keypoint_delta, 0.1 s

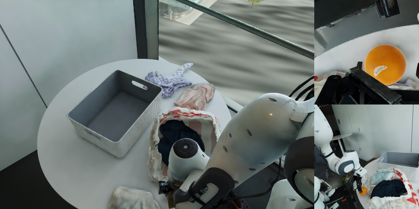R 77 906 326, 0 100 -1, -99 0 -14, 85. Camera 969, 0 76 65, 100 0 0

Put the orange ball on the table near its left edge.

R500518502494500505503500505
